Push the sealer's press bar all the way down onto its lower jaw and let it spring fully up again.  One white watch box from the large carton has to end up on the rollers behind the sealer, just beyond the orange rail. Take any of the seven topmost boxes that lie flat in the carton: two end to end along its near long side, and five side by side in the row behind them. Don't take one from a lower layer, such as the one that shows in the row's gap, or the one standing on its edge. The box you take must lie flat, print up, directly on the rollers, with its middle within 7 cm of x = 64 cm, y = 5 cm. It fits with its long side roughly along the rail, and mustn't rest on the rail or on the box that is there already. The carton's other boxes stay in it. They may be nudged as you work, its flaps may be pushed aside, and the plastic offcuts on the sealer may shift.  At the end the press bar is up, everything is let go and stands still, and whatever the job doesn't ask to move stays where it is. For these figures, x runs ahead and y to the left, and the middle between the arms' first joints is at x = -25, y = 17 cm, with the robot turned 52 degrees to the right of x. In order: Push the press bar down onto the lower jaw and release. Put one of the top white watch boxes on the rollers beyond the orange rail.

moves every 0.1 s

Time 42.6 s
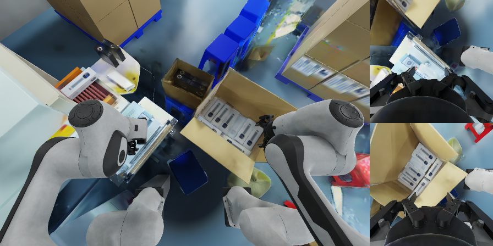C575 R590645279499600502500502400085e589563159 L452648275501600497504497400085e454562159

R504499499 L502513503500506500460
R508499497 L504527505500512500460
R518497494 L506538508501515500460
R525497491 L506537508501515500460
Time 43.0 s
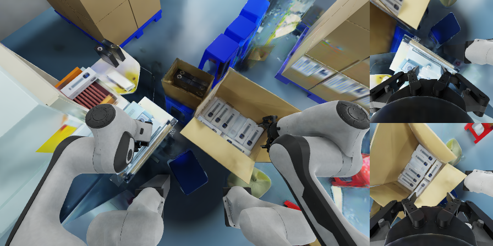C575 R593645278499600502500502400085e589563158 L454657277500600497489497401062e453560163

R520497493 L503523506501510500460
R522497492 L503523505500510500460
R527496491 L503526507501513499460
R529496490 L505527505501511499467
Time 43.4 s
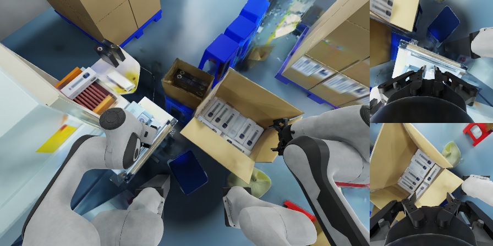C575 R603643275500600502499502400085e588564155 L455668279500600498471498404024e451558170

R528496490 L504526506501510500476
R528496490 L504524506500512500486
R531495490 L504526506500511500500
R532494489 L503528506501511500500
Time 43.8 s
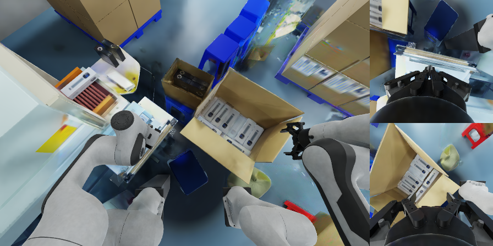C575 R616641270499600503499503400085e587566153 L457680281500600499454499411001e451555181

R531495490 L504527506501513500500
R527497491 L504523504500510499500
R525496492 L503521505500507500499
R524496492 L502518505501508500499
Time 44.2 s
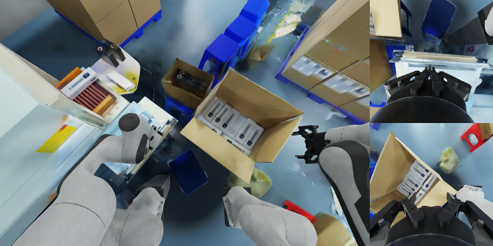C575 R627640267499600503500503400085e587566152 L459689283500600500442499419001e451554191

R522496493 L502526503501505500499
R515498495 L501532501
R505500499 L501521501
R502500499 L502510501
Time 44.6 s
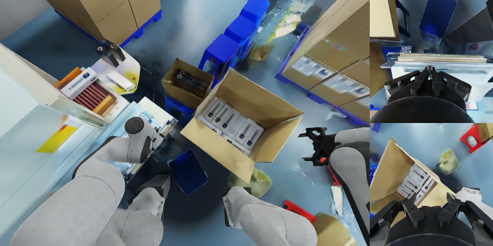C575 R632639265499600503500503400085e587566152 L459698283499600500440500420001e453555201

L501506501
L502514499
L503519498
L501514499
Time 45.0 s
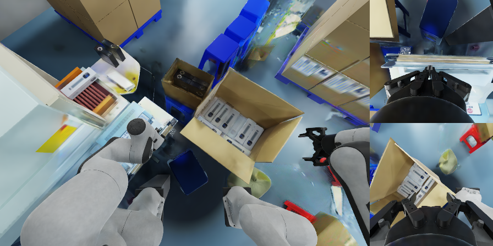C575 R632639265499600503500503400085e587566152 L460702282500600500440500420001e454555205

L500511500
L500510500
L501512500
L500512500
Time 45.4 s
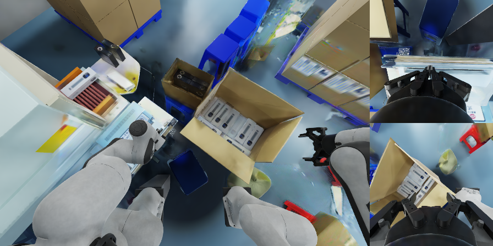C575 R632639265499600503500503400085e587566152 L461706282500600500440500420001e454556208

L500509500
L500506501
L500506501
L500506501
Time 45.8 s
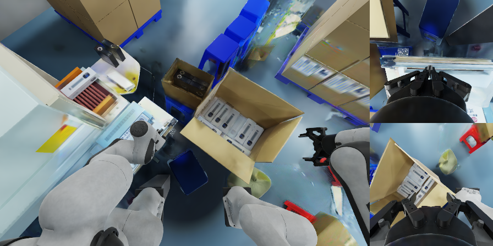C575 R632639265499600502500502400085e587566152 L461707282500600500440500420001e455556210

L500506501
L500507501
L500508501
L500509501
L500509501
L500509501
L500509501
L500509501
L500509501
L500509501
L500509501
L500509501
L500509501
L500509501
L500509501
L500509501
L500509501
L500507501
L500505501
L500505501
L500505501
L500505501
L500505501
L500505501
L500505501
L500505501
L500505501
L500505501
L500505501
L500505501
L500505501
L500505501
L498494502
L496483503
L494473505
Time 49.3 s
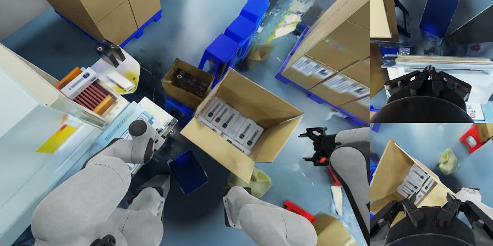C575 R632639265499600502500502400085e587566153 L460703283500600501440500420001e454555206

L494471504
L506472502499500500540
L518471501499500500540
L535471502499500500540
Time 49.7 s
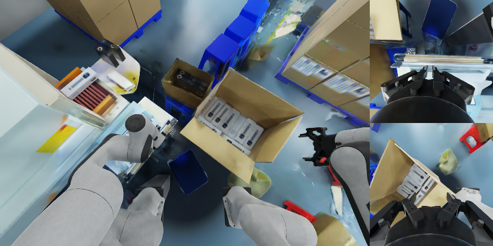C575 R632639265499600502500502400085e587566153 L464691284500600500440500420018e452554195

L543475503499500500540
L541484502499500500540
L534486503500499500540
L515493501500499500540
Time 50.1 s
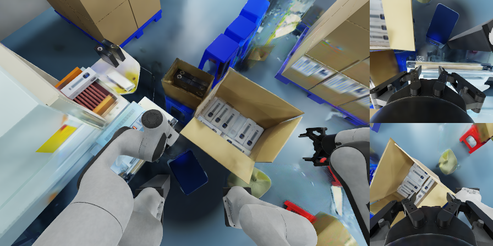C575 R632639265499600502500502400085e587566153 L478684285500600500440500420050e453554191

L504497500500500500535
L498501499499500500526
L499500500500500500517
L500500500500500500508
